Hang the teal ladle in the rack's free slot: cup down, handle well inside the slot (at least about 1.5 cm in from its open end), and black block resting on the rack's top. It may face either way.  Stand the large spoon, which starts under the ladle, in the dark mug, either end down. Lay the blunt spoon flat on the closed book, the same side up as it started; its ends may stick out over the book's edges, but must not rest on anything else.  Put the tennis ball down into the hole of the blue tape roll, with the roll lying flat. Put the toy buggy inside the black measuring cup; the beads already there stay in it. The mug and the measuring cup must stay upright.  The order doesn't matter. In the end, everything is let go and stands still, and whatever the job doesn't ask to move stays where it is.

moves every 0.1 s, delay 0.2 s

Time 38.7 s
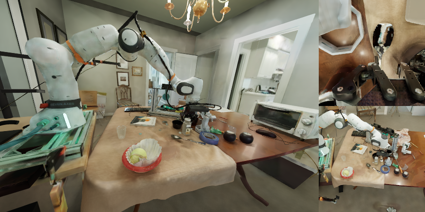C514 R557581428495600509402497482034e457460403

R507503503502499497500
R506502503502500497500
R506502503502500497500
R505502503502500497465
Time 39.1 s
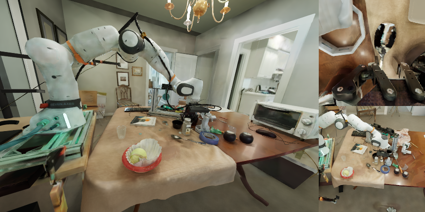C514 R558582428496600509402497482034e457461403

R505502503502500497465
R504503502502499498468
R501503501501499498478
R500503500501499499488
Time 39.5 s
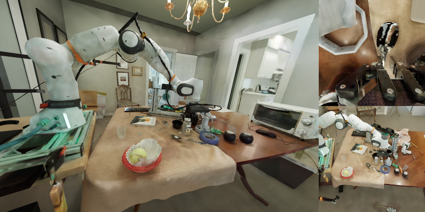C514 R559582429497599510402499483016e457461403

R499503500500499499490
R498503500500499500490
R498503499500499500490
R498503499
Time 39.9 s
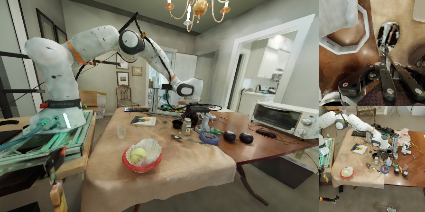C514 R560582429498599510401500483010e457461402

R498503499
R498503499
R498503499
R498489499
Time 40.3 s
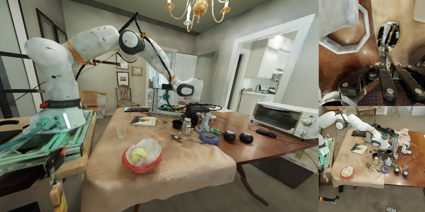C514 R560582429498599510402500482010e457461402

R498475499
R495450499
R493426499
R477413500
R458411500500499503490
R431426501499494504490
R410443502499490505490
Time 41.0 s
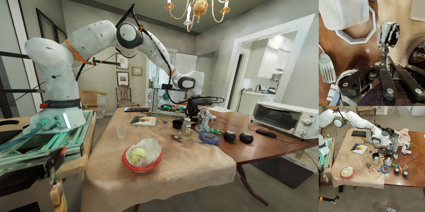C514 R562568430502599511402504481010e454452401

R393460502499485505490
R387470501499482504490
R384479500500481502490
R383484498501480501490
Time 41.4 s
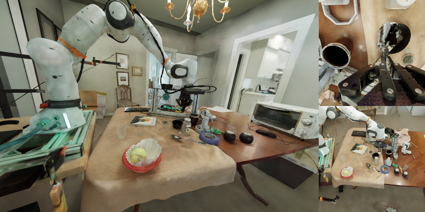C514 R544553433498599511404501470010e443433400

R384491497501480501490
R386497496501480501490
R391504496501481500490
R396510496501482500490
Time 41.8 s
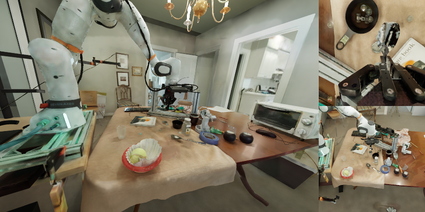C514 R514553436493599511413499451010e429419397

R413518495501488499490
R429524496501493499490
R454524495
R474522496
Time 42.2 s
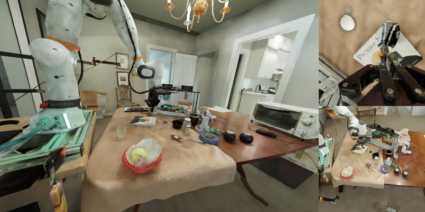C514 R486560437491599509423499436010e419412395

R490512497
R499505498502503500490
R502499499502503501490
R502496500502503501490
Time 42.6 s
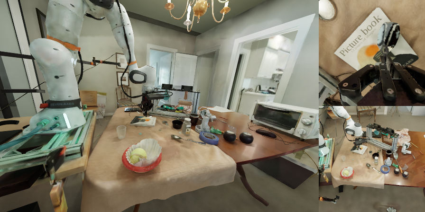C514 R476568436491599509425500433010e419412397

R502495500502503501490
R502494500501503501490
R502494500
R502494500
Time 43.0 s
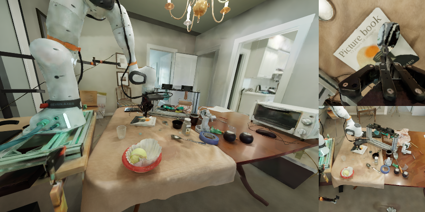C514 R476569436491599510425500434010e420413397

R501495500
R500496499
R499497499
R498498499
